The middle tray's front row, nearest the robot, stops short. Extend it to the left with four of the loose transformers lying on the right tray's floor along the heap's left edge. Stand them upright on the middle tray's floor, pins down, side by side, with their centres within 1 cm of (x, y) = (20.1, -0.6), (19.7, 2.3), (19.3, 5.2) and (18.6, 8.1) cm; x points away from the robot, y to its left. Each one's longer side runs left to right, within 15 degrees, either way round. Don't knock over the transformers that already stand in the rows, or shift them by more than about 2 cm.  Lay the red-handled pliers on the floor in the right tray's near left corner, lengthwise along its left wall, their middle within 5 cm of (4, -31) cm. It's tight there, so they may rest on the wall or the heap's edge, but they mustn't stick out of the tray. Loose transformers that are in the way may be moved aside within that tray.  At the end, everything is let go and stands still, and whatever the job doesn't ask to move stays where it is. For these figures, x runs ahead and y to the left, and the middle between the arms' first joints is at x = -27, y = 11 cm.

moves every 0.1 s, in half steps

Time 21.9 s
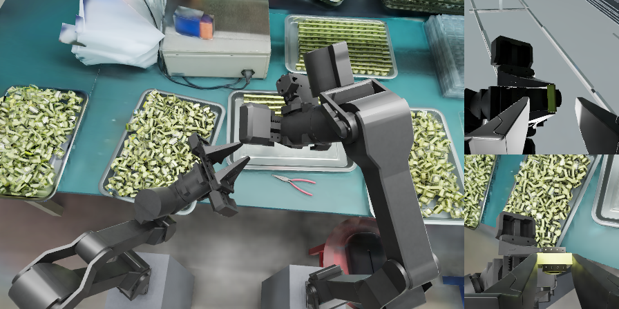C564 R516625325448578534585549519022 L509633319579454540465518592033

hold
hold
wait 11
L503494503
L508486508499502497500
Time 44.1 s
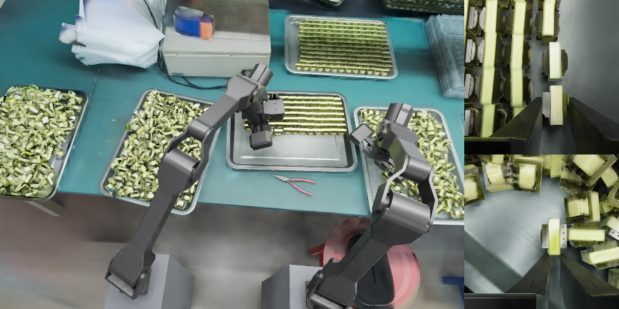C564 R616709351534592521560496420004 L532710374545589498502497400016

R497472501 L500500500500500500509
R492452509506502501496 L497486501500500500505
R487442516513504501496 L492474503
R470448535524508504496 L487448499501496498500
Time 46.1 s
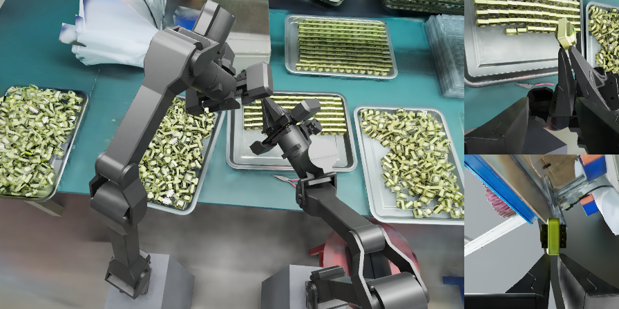C564 R520644356447482583445582483004 L510636346555581519583444496034

R432440390514450548496 L465438446477454483500
R452452403510458537496 L470450452480462485500
R464464412507464529496 L474460460484470487500
R479476439505474519496 L480472472489480491500
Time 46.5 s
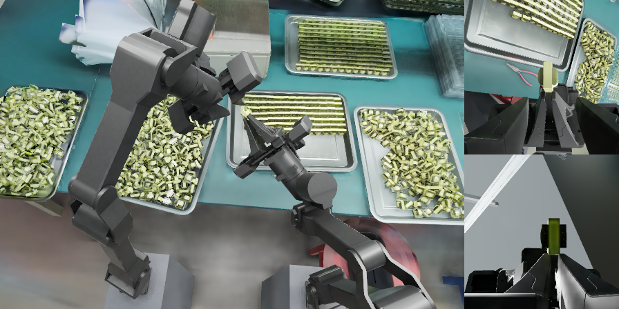C564 R510634338434462565432568471004 L504626338557579523575439524034

R487486460503482514496 L486482481493486495500
R496492483501492507496 L493488491497494497500
R499496493 L497492497
L501496498
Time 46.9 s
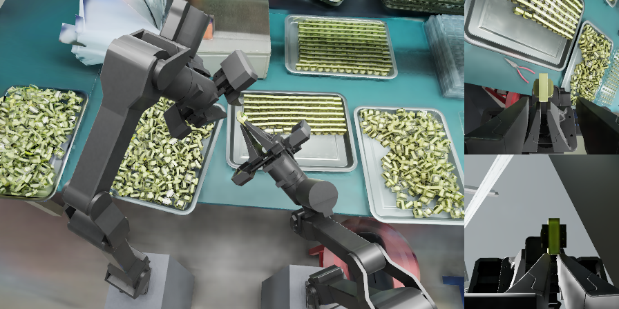C564 R508633334433458561431565468004 L503625336557579523573438529034

L499496497
L499496497
L498496499
L501496498
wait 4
L503506503
L505514504500498500500
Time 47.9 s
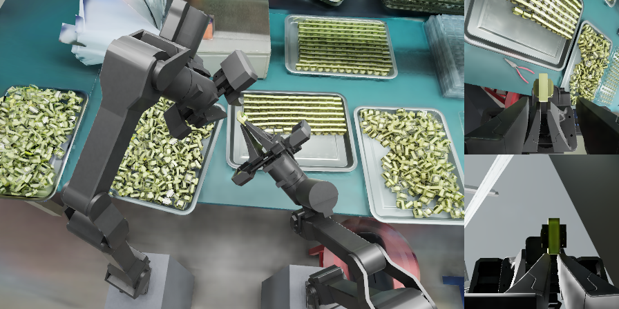C564 R509633334433458561431565468004 L503625336557578524573438529034

L509526504
L513532506497498501500
L515530504
L514524502
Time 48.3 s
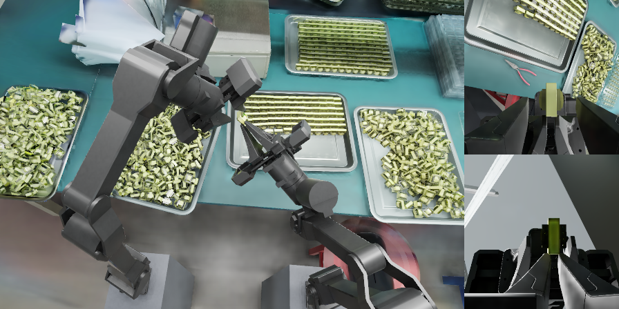C564 R509633334433458561431565468004 L506631337557579523573438530034

L511516500
L509510499
L504504500500500500475
L503504499499500502475
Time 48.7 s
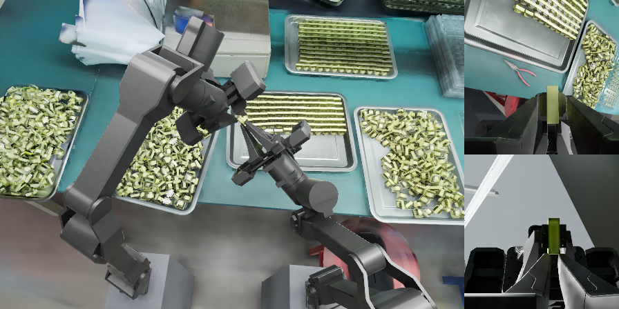C564 R509633334433458561431565468004 L507633337557579523573439530018

L501502498499500502488
L503500499500500500495
L502500501500500500495
L500500500500500500495
R500502500500500500514 L500500500500500500504
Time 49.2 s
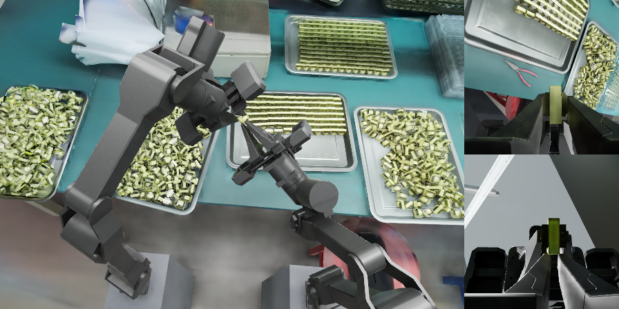C564 R509632335433458561431565468004 L507633337556579524573439530014

R500500500500500500511
R507504494500500500509 L496496498
R513510490500502500495 L493490497
R517518505494506498500 L491490501502504501500
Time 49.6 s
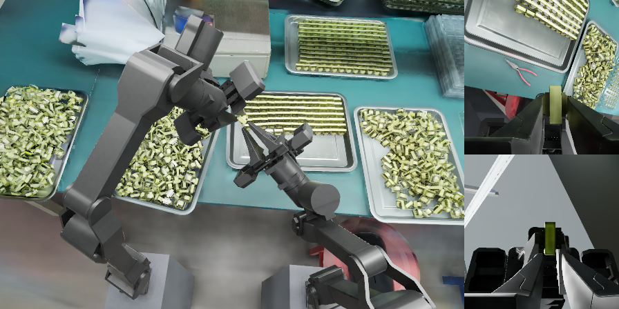C564 R510634334433459562431565469014 L506631336556579523573439530014

R522518520491508496500 L493492506504508502500
R526520557485514496500 L501506513508514506500
R523520582479518493500 L509518519509518508500
R531526609472526488500 L514528528513524510500
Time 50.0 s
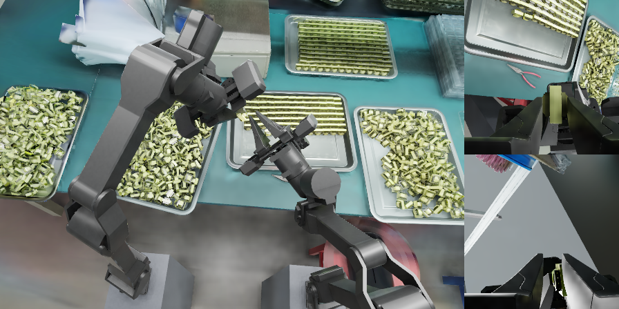C564 R515639346438470573431564468014 L507633339556580522578440519014

R540534624467530486500 L516532533515528511500
R558548634461534485500 L521540537517532512500
R572552636459536484500 L522544540519536512500
R591564633453538482500 L523550543520540513500
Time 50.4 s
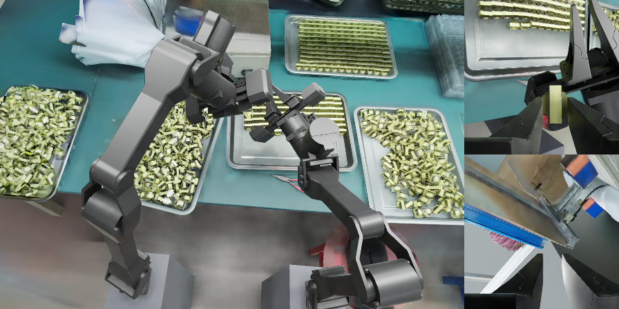C564 R527649371456499590430563466014 L511641347554582518584446493014

R603568625450538480500 L523554543522542514500
R622576607445538481500 L522562544522544514500
R631584589443538480500 L521566546522546514500
R643586562441538481500 L520570545522548514500
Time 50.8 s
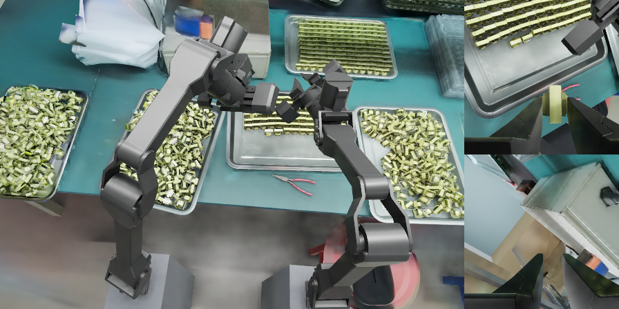C564 R552666391483539590430559461014 L515654356552585513580457459014

R648584540439536480500 L521572542523550512500
R650578510436532481500 L520574539523550512500
R648574490435530483500 L518576538521550511500
R640568462436528488500 L515576535522550509500
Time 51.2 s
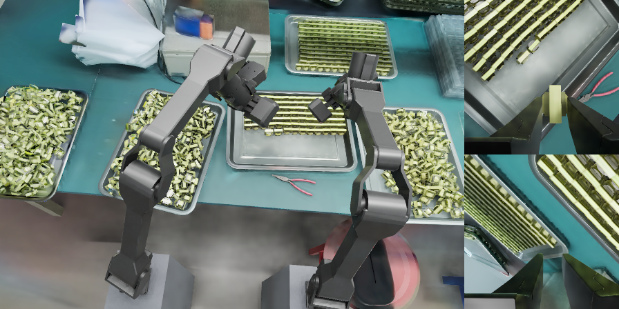C564 R581681391507576565427548452014 L519670364549587507562471427014

R632562446437524490500 L514576534522550509500
R619558427437520495500 L512576529520548509500
R607556418438518497500 L510574526519546506500
R588552412441514501500 L508570523517542505500
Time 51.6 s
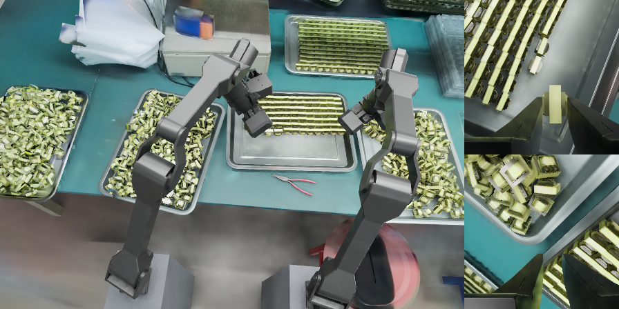C564 R604692375516595526422528444014 L521685369547588503535484408014

R574546410445512502500 L507566520515540506500
R559540414450508505500 L506560516513536506500
R549536421456506505500 L505554513514532504500
R533528438465504507500 L502544510510526502500
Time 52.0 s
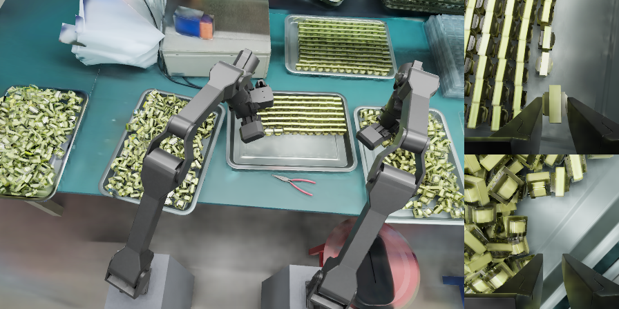C564 R615698359513599493418506443014 L523696372545589499512493401014

R524524449471504507500 L501536509508522501500
R513516471483502504500 L500524504506514502500
R506512485492502503500 L501516503504508502500
R504506495 L498508504
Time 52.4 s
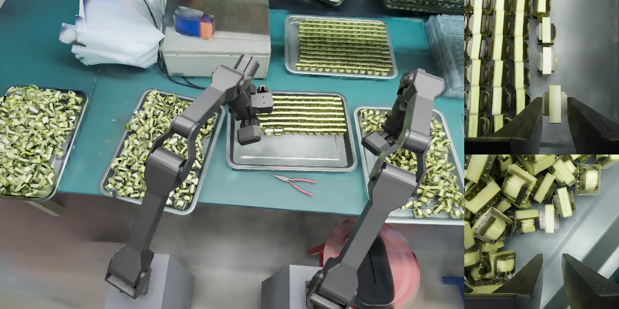C564 R617701354510598482418498443014 L523701373544590498503496400014

L497504501
hold
hold
hold
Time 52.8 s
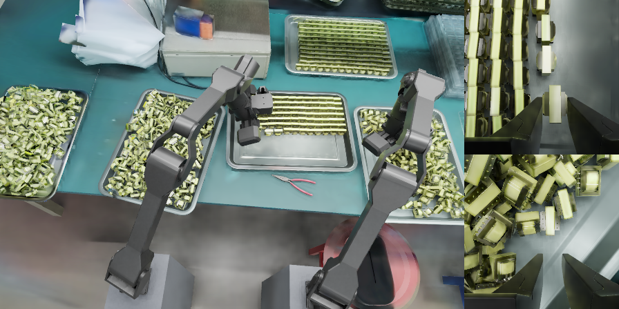C564 R618701354510598482417498444014 L523701373544590497503496400014

hold
R503508497498498499500 L502504501
R502516494496498500500 L506510502
R507528490492498503500 L507522503500502500500
R508534491494498504500 L509532504
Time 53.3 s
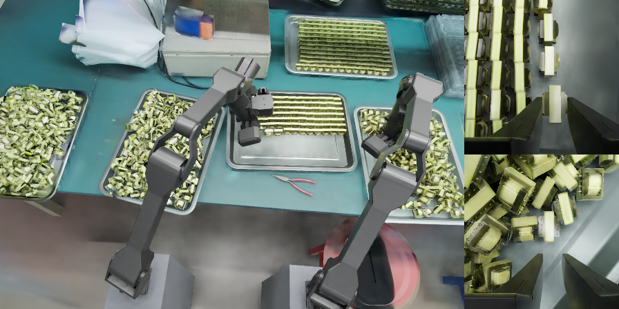C564 R618705352509597479418495443014 L524704374544590498502496400014

R506528492 L507528503
R502524494 L506522502
R501514498 L504516502
R502510496 L503512499
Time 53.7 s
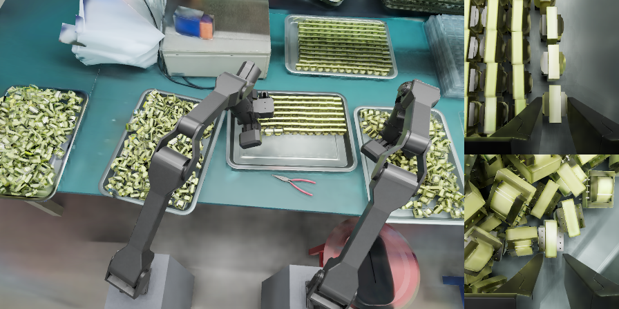C564 R619709351508597478418494443014 L525708374544590497501497400014

R503504499 L501506498
hold
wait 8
L500502500
R501500503
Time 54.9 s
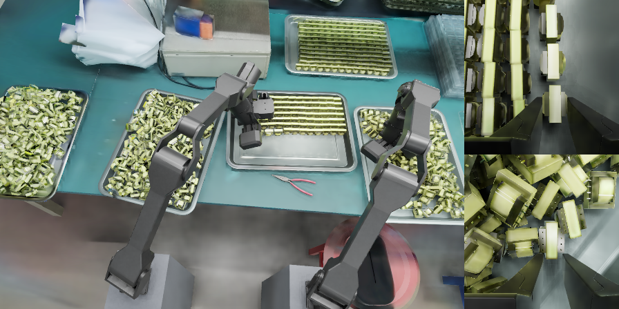C564 R619709351508597478418494442014 L525709374544590497501496400014

hold
L500502500
R500500500498500499486
R500500500498500499486
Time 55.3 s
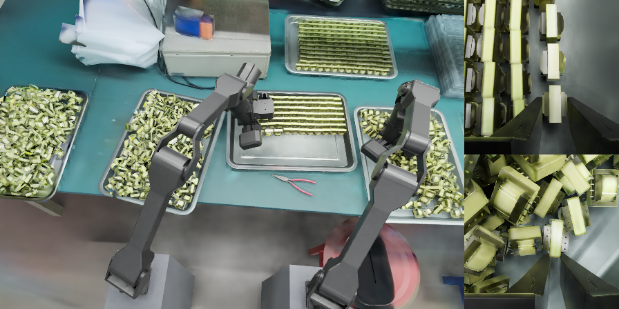C564 R619709352508597478419494442005 L525709374544590497501497400014

R500500500500500500495
hold
hold
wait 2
R500486500 L500500500500502500514
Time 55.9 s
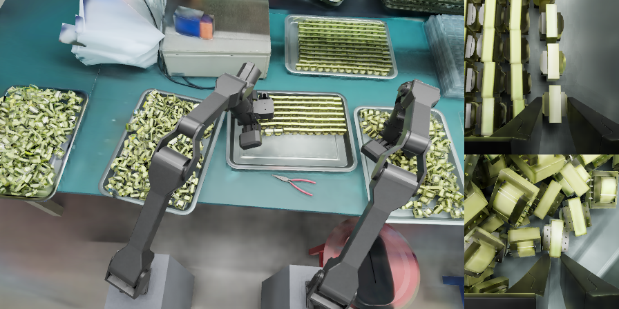C564 R619709351509597478418494442005 L525709374544590497501496400016

R499474502503500499496 L499500502500500500509
R501454507509500495496 L497488501500500500505
R502444512513500495496 L496474500
R502450520518500495496 L487450499501498498500
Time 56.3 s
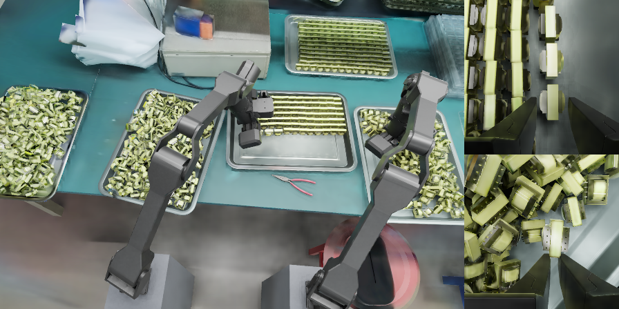C564 R620700353511598484418500442005 L524706374544590497502496400023

R504462526522500494496 L480434500499494497500
R504472532527500492496 L476432500496488498500
R504476541532500492496 L475434502496482498500
R503472549538500492496 L472434503495474496500
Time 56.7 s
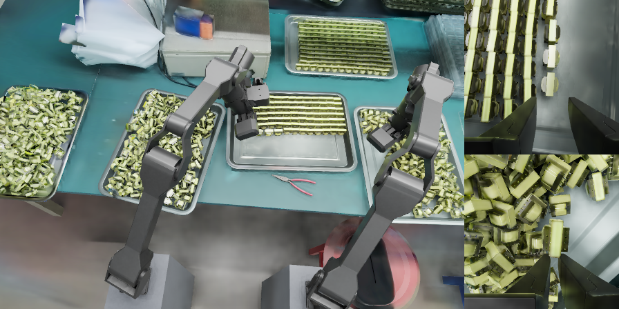C564 R621695360516599503419515444005 L520693374546589500511494401023

R499464554543498490496 L469432506494468493500
R490452559549496488496 L465426505492464492500
R482444562550494489496 L465418500492462492500
R467432562552490490496 L464410493491458490511
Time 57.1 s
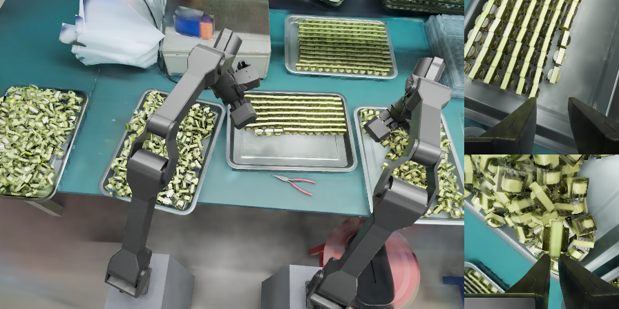C564 R619686372523591536422539451005 L513678375549587508536489407025

R454420561555486489496 L464406487490456489511
R430410557559480489496 L464404478488456486506
R412404552561476489496 L466400472487456484500
R388398539563470490496 L471398461487456484500
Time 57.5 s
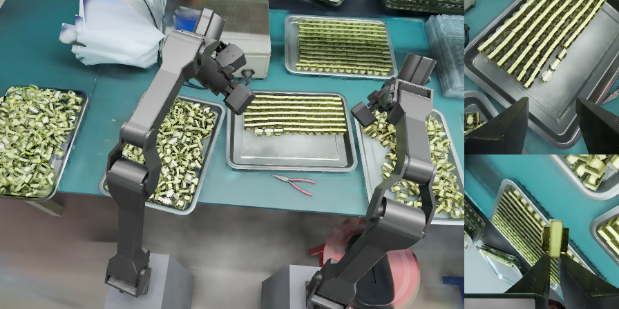C564 R605669384521566572432563462005 L506658371552583518561478424034

R371392527562466492496 L475400452486456483500
R345390505564462493496 L481400444485458480500
R331388488563458495496 L484404436485460478500
R320394457563454496496 L488408427485464478500
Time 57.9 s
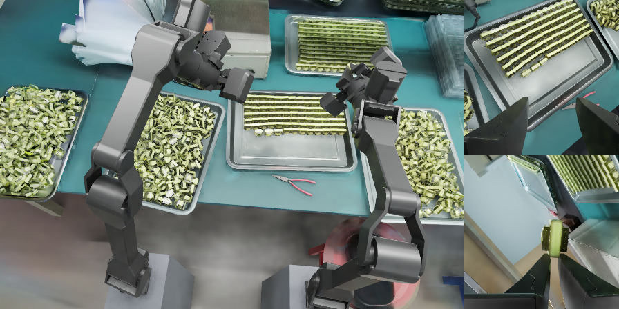C564 R574647386500527596443579477005 L502639360556579526577463448034

R314396437562450498496 L491414420483468478500
R316408408558448501496 L493420416483470478500
R322414388558448503496 L497424411483472478500
R342428367552448505496 L498432410483478478500
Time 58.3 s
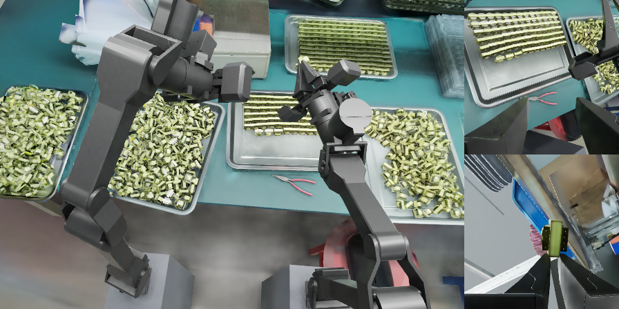C564 R537628368465487593447585492005 L502623343561573531579447469034

R355436352550448506496 L495438411483480479500
R380448344546450509496 L494446417485482480500
R400458344544454510496 L494452419485486480500
R429470352537460510496 L493460425486488483500
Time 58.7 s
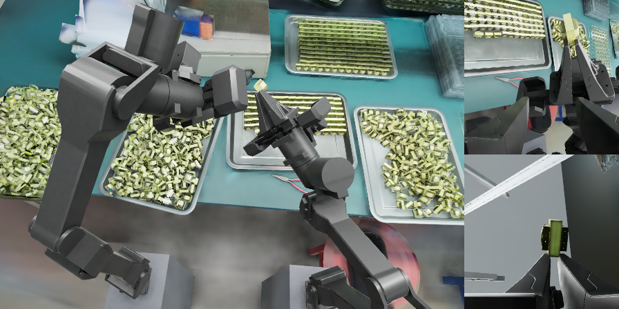C564 R514616339440458568443582500005 L501612326567567531574434485034

R444476358533462510496 L493468431487490486500
R466486383527468509496 L494474443490494489500
R475490400523474508496 L493478451491494490500
R487496434515482504496 L495486467494496493500
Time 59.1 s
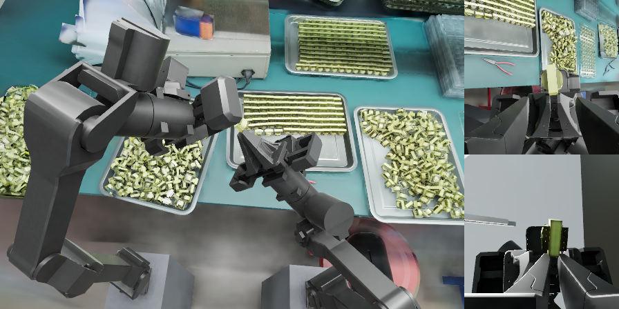C564 R506612316431443545438578502005 L500607316570564530569428493034

R493498456509488504496 L494490478496498494500
R497498481504496502496 L497496492
R499498493 L498498495
R500500500
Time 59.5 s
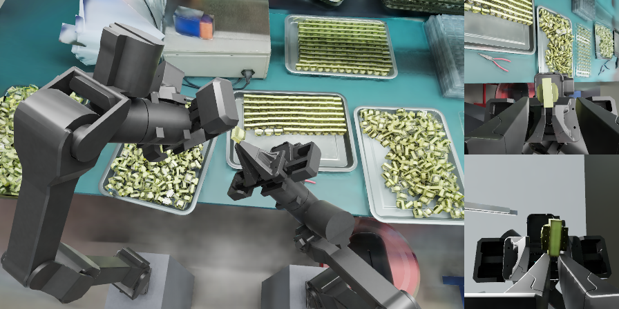C564 R505612313430442541437577502005 L499606314571563530568426495034

hold
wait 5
L504504502497498501500
L507508503495498502500
L514516504490498502500
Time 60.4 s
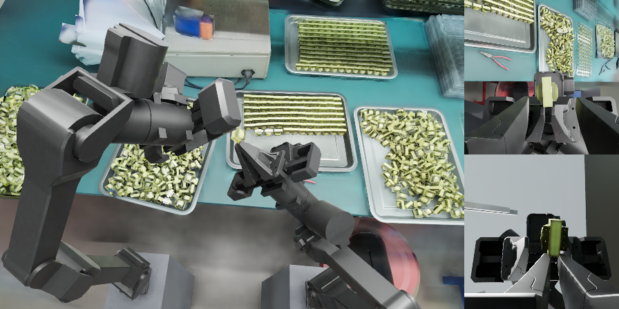C564 R505612312430442541437577502005 L500607314571564529568427497034

L517522507490496502500
L517524505493498501500
L517520505
L512514503
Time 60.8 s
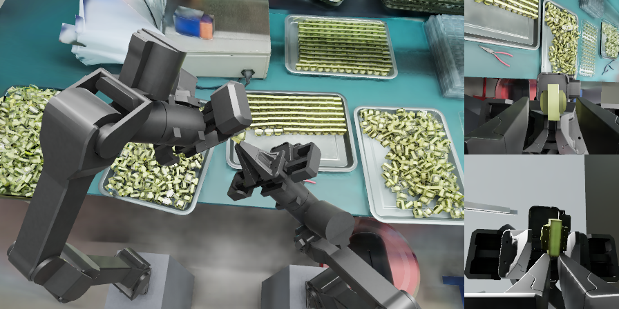C564 R505612312430442541437577502005 L503611314570566527569427501034

L511508500
L504506500500498500475
L502504501499500502475
L500502500500500500488
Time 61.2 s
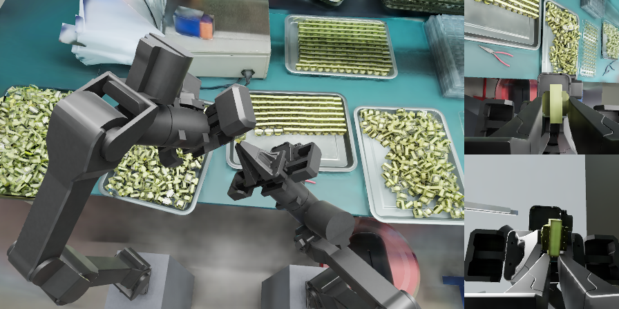C564 R505612312430441541437577502005 L504612314569566528569427501015

L500498500500500500495
L502500501500500500495
L500500500500500500495
L500502500500500500504
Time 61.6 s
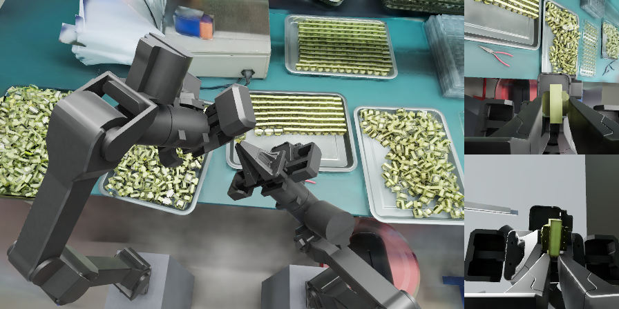C564 R505612312430441541437577503005 L504612314570566528569427501015

hold
hold
R503500499500500500523
R503502499500500500523 L500498500
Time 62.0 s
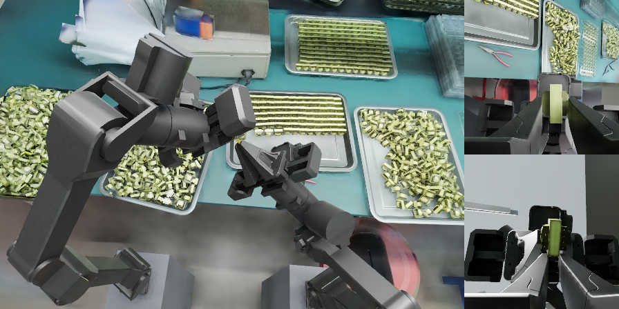C564 R505612312430442541437577502018 L504612314570566528569427501015

R506506496500500500519 L496496498
R512510497 L491492496
R517522516492504499500 L492496508503504503500
R517530536483510495500 L497500518506508507500
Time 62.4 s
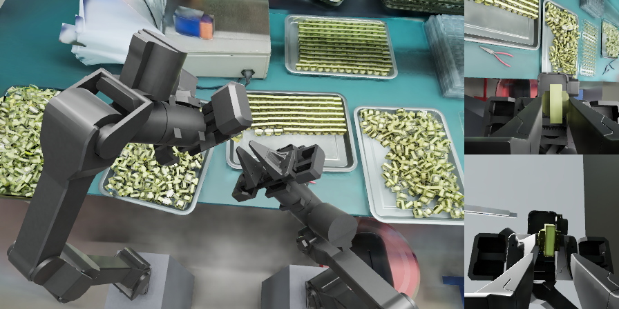C564 R508615314430444544437578501027 L503611315569567527570428499015

R512540573470518489500 L511518535512516512500
R508546603460522487500 L523534549517520516500
R515560626449528482500 L532552568520528519500
R524576637441532479500 L535562576523532523500
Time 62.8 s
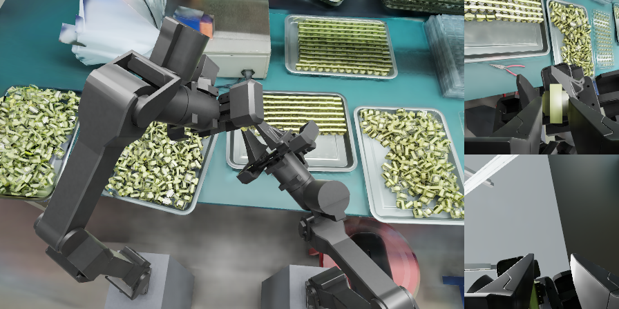C564 R511627334435469569445583486027 L508619326566571524575438479015

R539600632432534475500 L536576583525538524500
R549614624428536475500 L535586587526542524500
R561630600423536471500 L530598591528546525500
R568634579421536470500 L528608591528548525500
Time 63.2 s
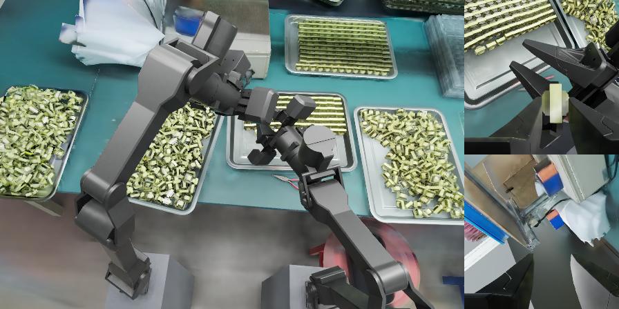C564 R520648354450514586453579460027 L513634341561577518574454451015

R574638541420532468500 L524620586526550524500
R572636514418528467500 L519624582525552524500
R568630479417522466500 L513628575524554521500
R564622458415518465500 L509630569522554520500
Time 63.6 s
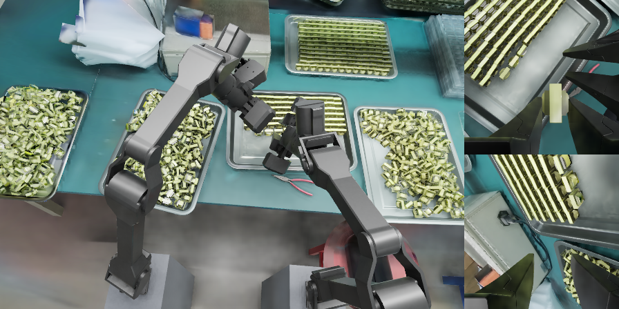C564 R536678354479575563460552425027 L518662359553584509552477418015

R557606438417512464500 L503628560521552518500
R551588426421508466500 L498624551518550514500
R544566423430504470500 L494614539515546511500
R537550424436500472500 L493608532513542510500
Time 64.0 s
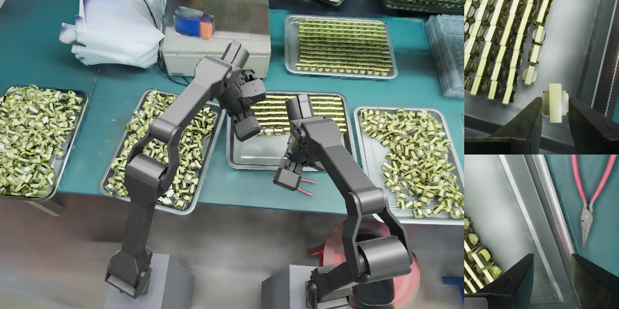C564 R546693339502599516464516408027 L517686368547588501522490403015

R529532438447498477500 L492590525512534507500
R524520449458498482500 L492578518508530506500
R514512471474498489500 L493552512507520505500
R507508483485500494500 L494532508504514502500
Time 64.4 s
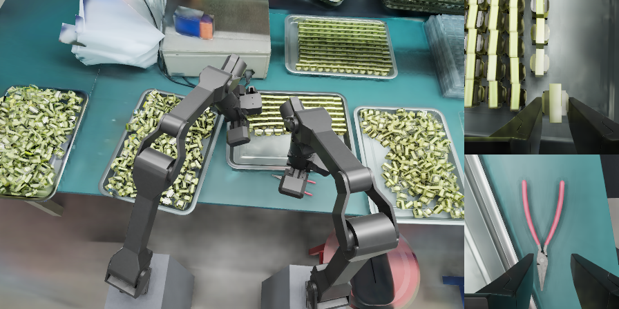C564 R550697330513599491467495406027 L516700371544590497504495400015

R502504494 L498514504502506501500
L502506501
hold
hold
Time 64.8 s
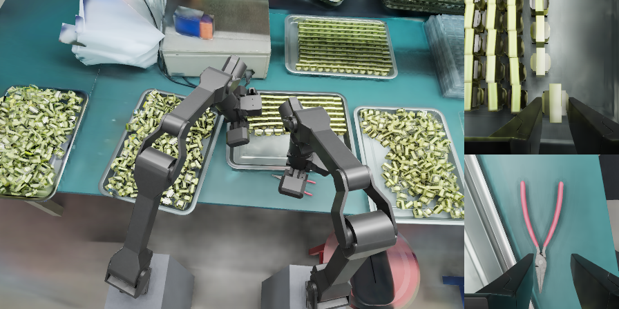C564 R550697330513599490467494406027 L516701371544590497502496400015

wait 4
R496508505503500503494 L502506501
R492518509507500505494 L501514503
R486534513511500509500 L504524506
R482540516513500510500 L509534504
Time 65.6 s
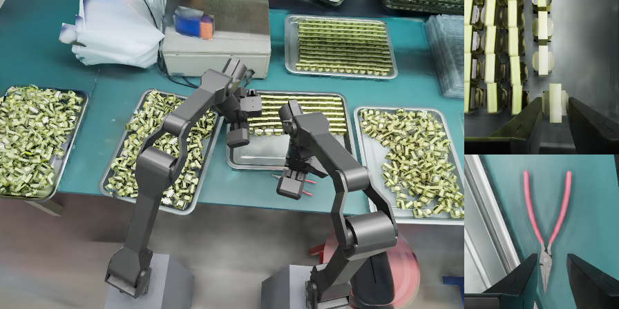C564 R549702332509599495467498406021 L516704372544590497502496400015

R481544514512500512500 L507532503
R481544514512500512500 L506528502
R487540505508500508500 L503516503
R493530501 L502510501
